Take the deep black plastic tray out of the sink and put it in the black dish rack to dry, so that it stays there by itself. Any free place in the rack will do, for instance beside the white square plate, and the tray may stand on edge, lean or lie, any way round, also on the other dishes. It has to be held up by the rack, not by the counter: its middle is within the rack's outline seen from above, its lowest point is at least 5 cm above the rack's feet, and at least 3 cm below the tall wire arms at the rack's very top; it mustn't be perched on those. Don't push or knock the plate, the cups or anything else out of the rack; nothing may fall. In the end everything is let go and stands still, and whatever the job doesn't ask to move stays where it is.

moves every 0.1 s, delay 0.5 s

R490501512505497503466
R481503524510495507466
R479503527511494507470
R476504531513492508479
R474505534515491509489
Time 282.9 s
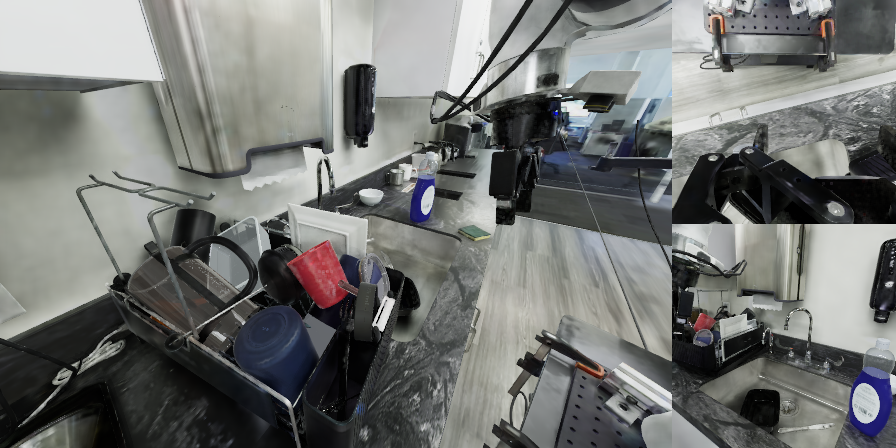C528 R571546330510597476424492435084e643453259

R477505530514491508500
R476505531514491508500
R476504531513492508500
R477504530513492508500
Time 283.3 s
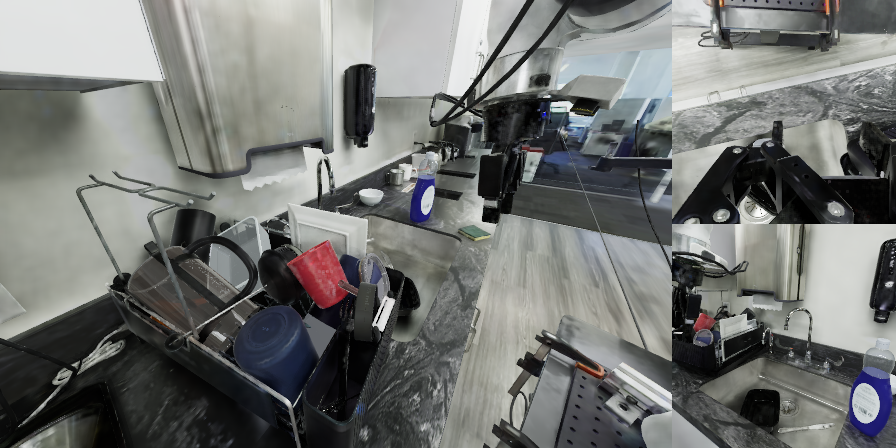C528 R566546336504599484426492433057e643453260

R484503522509494505500
R487503518508494505500
R488502517507495504500
R488502516507495505500
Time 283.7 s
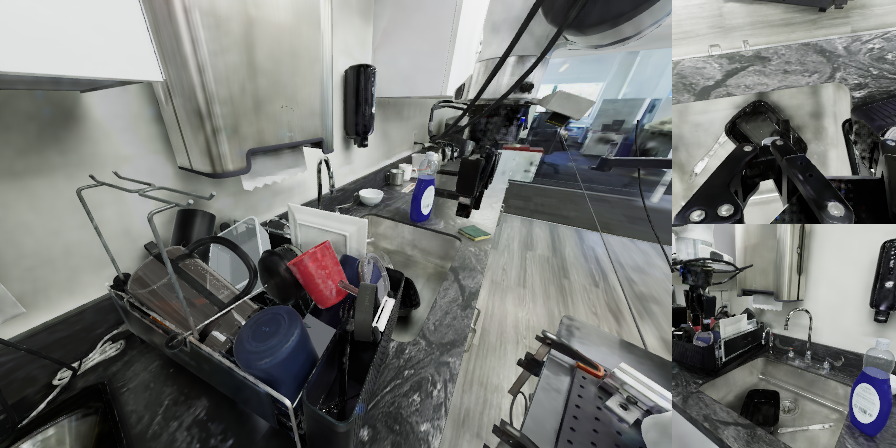C528 R559547345495600497432494427050e642452261

R489502515506496504500
R491502513506496504500
R492502511505496503500
R493501510504496503500
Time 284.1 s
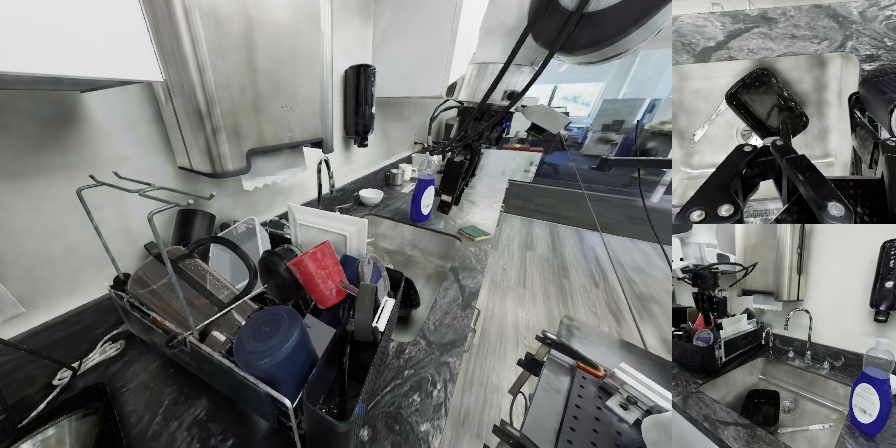C528 R553548351488599505436497423050e640452263

R493501510504497503500
R493501510504497503500
R495501507503497502500
R497501504502498501500
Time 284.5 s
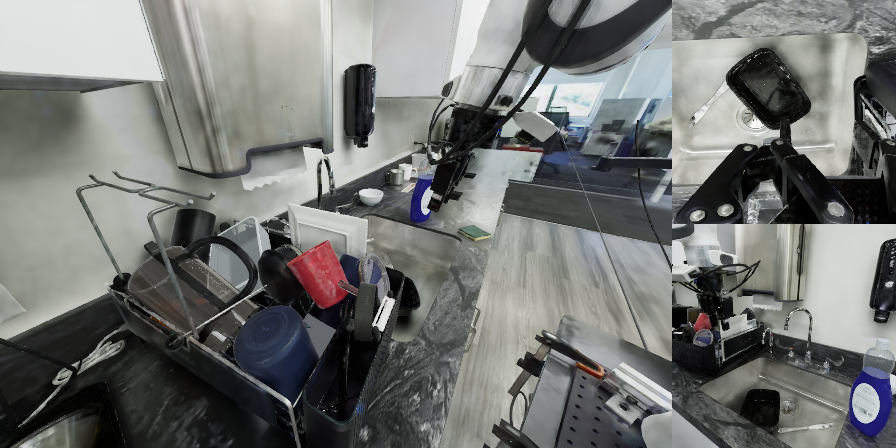C528 R550548355484598510438498422050e639451264

R498501503
R498500503
R498500503
R498500502
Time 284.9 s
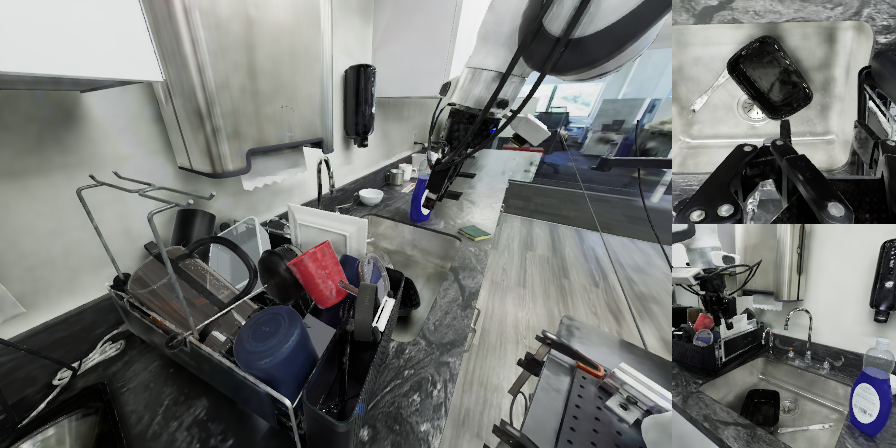C528 R549549358481597513439499420050e639451265

R499500502
hold
hold
hold
hold
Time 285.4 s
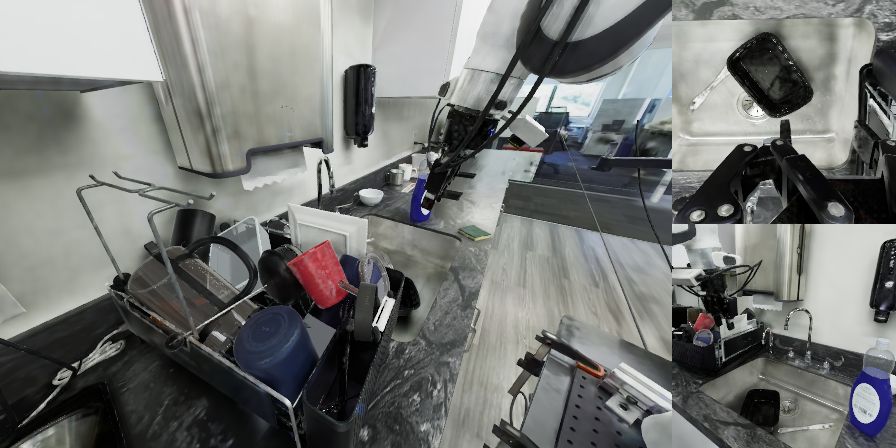C528 R548549358480597514440499420050e639451265

hold
R500512509500496501500
R501523519499491502500
R501534527497488503500
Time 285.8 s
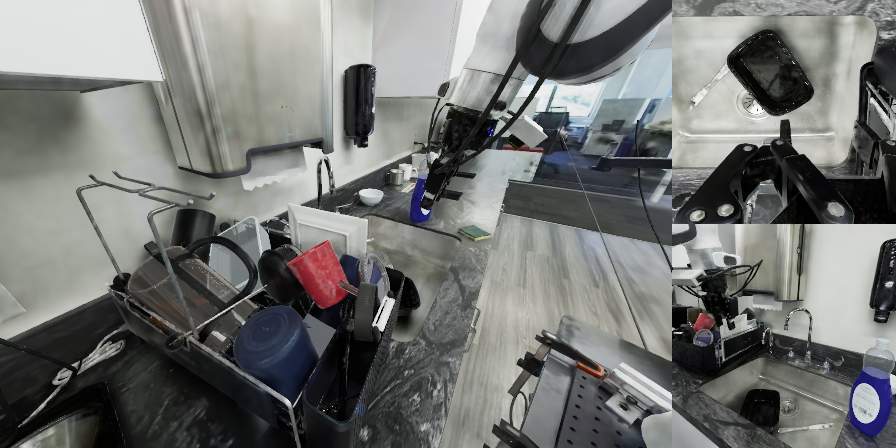C528 R548549359480597514441500420050e639451266

R500530523497491503500
R496531524496491503500
R493530525496490503500
R491531529495488504500
R491524526496491503500
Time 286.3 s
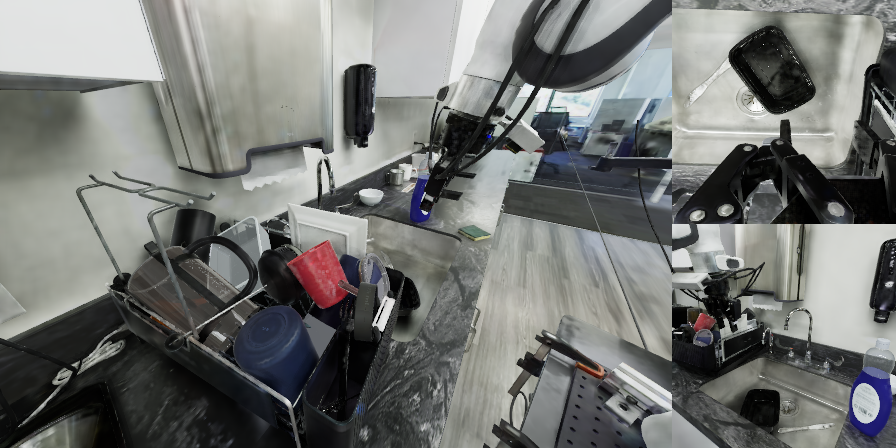C528 R549552361479597514445500416050e638450268

R491526529496491503500
R490528530496490503500
R490532533496488504500
R491526528497491503500
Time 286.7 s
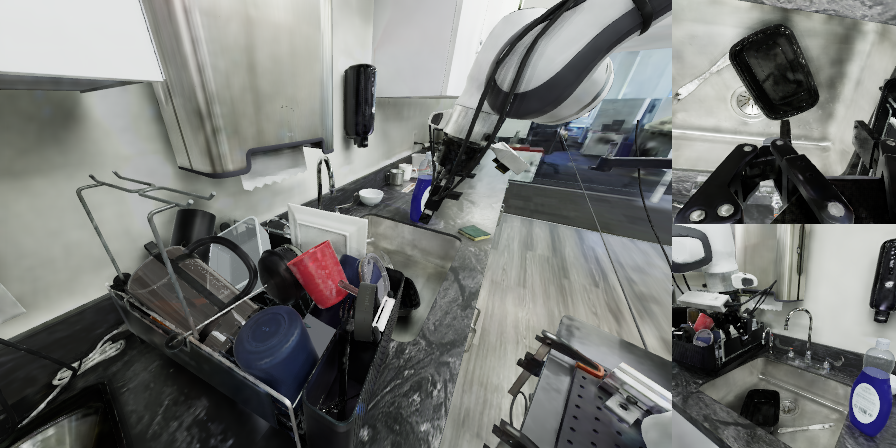C528 R551562368476597509455497411050e632449277

R491529529497491503500
R490530529496491503500
R490534532496490503500
R491527526496492503500
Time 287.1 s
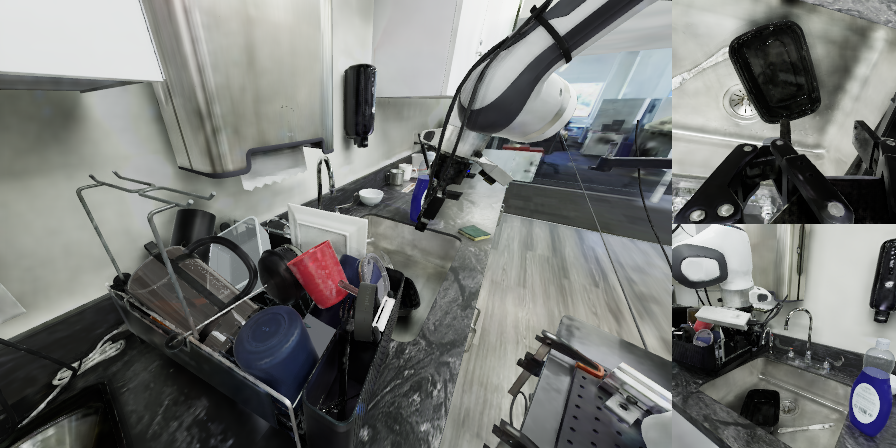C528 R551571375473596503465493406050e624450286

R491530526495492503500
R491532526494492503500
R492535528494491504500
R491527522495494504500
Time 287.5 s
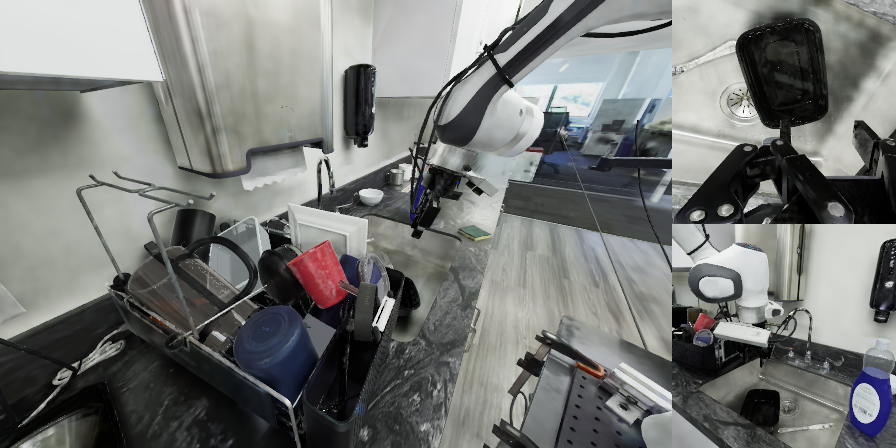C528 R551580382472596499475492403050e615452295

R490530522495494504500
R488533521495494504500
R487536522494494505500
R487541523494494505500
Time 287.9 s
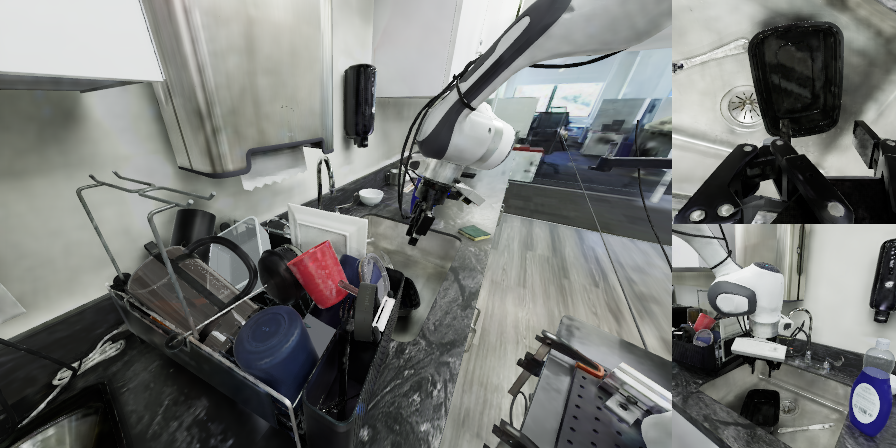C528 R551590389472596495484490402050e606457304

R488543524494495505500
R487541522495496505500
R486530517495497505500
R486524514495498506500
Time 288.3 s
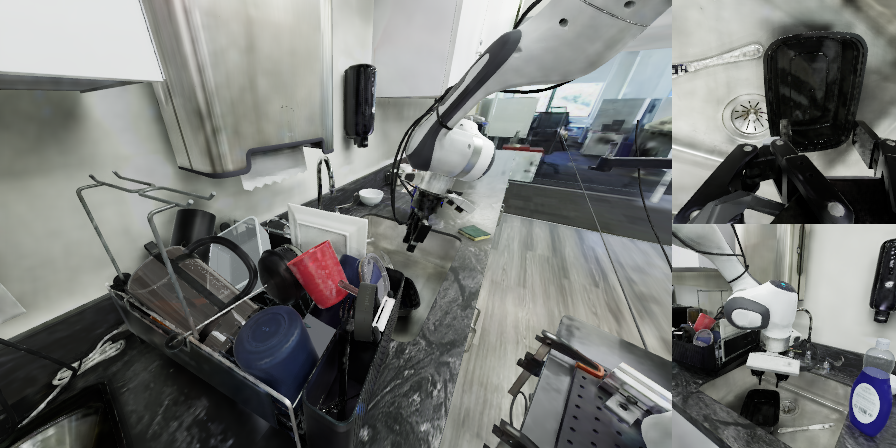C528 R552600395473596491491489401050e599463313

R485518512495498506500
R486515511496499506500
R486512510496499506500
R486511508496500506500
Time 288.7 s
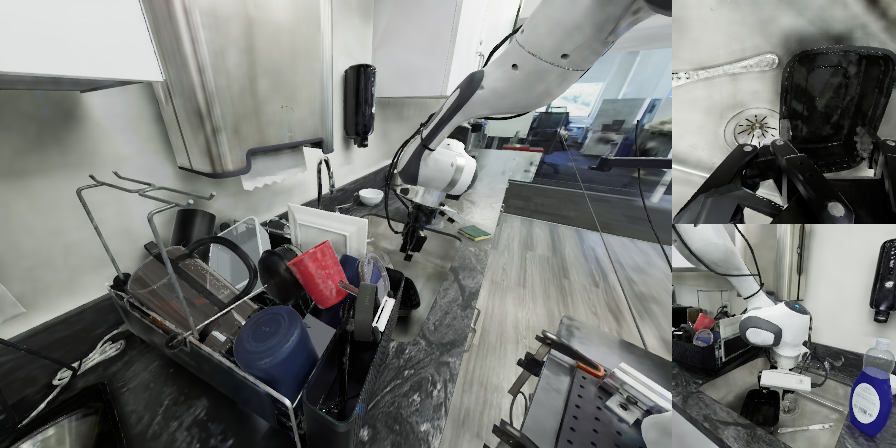C528 R553614401475596487498486401050e594472323

R486509507496500506500
R487507506496500506500
R487507505496500506500
R487506505496501506500
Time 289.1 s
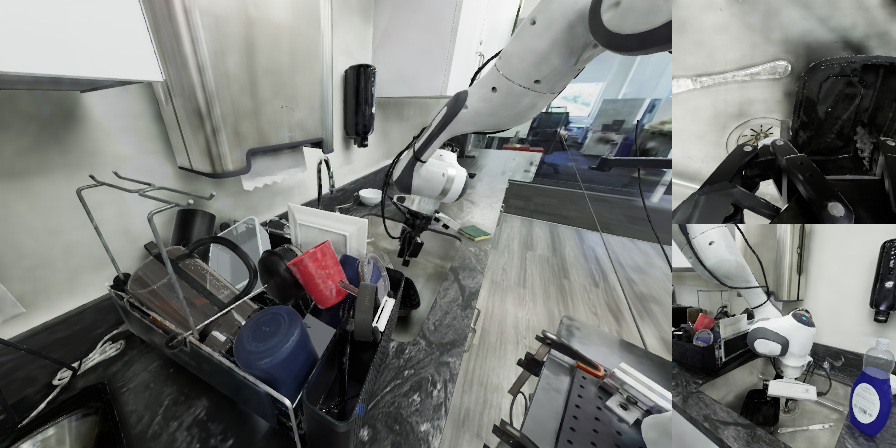C528 R553619403475596486501485401050e592477328

R487505504496501506500
R487502503496501506500
R487500502496501506500
R487498501496502506500
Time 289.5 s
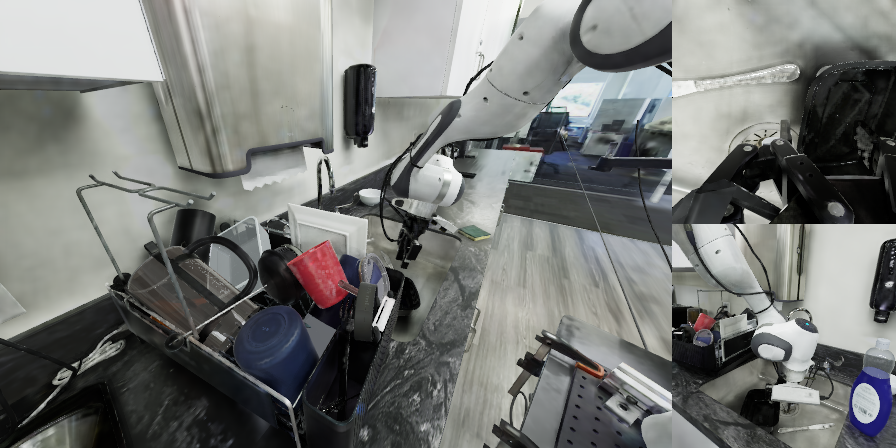C528 R553623405476596485503485401050e591480330

R488497500496502506500
R488497500496502506500
R488497500496502506500
R490497501497502505500
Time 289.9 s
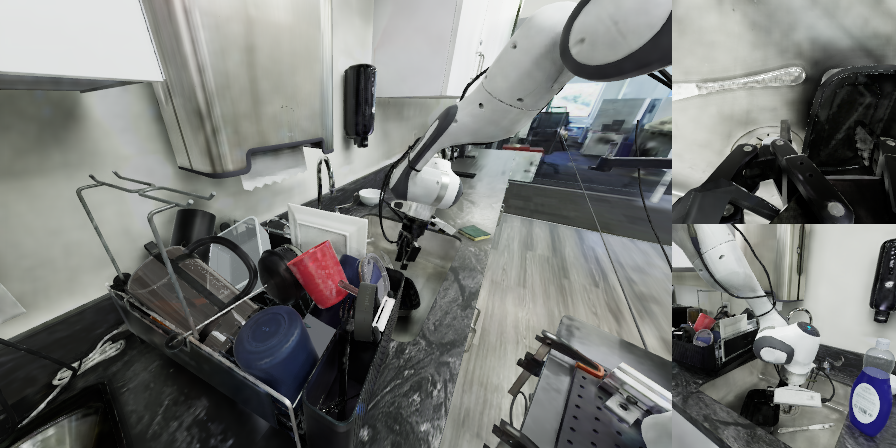C528 R553625406476596484504485401050e590482331

R494499501498501503500
R497500500
hold
hold
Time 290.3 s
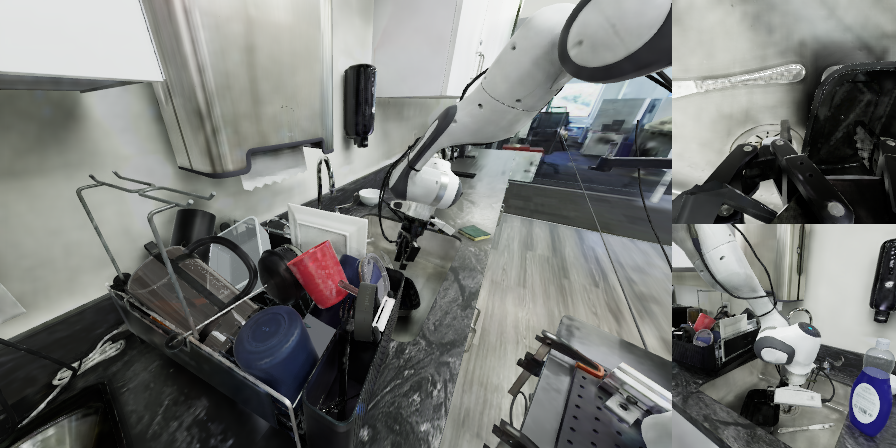C528 R551625406474595483504484401050e591483332

hold
hold
hold
hold
